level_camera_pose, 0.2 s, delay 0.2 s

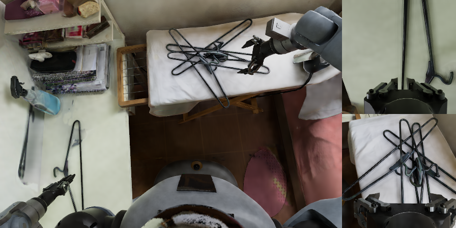R 184 782 398, -49 86 15, 22 -5 97, 103. L -520 875 -45, 11 85 51, -97 21 -14, 19. Camera 869, -11 97 24, 99 11 0
R546695350451586515522495597103 L370719239511585551403521486019

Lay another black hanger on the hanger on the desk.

R543697350452586514519495598103 L370719239511585551403521485020
